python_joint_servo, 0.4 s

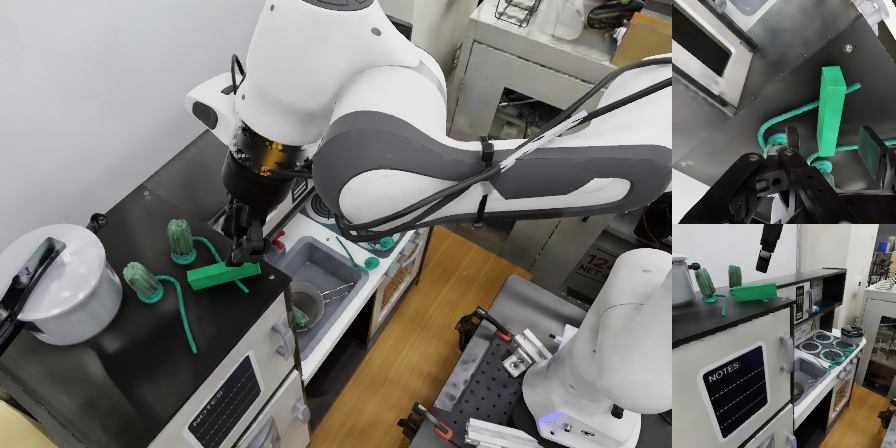R joints 8 -13 16 -106 11 113 -24, 510 273 439, 28 23 -93, -69 72 -3, 48. Camera 215 506 964, 31 -50 -81, -85 -53 0
arm.servo_j([0.133, -0.220, 0.276, -1.846, 0.188, 1.980, -0.420])
arm.gripper.move(0.048)

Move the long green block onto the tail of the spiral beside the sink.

arm.servo_j([0.155, -0.204, 0.256, -1.825, 0.221, 1.956, -0.467])
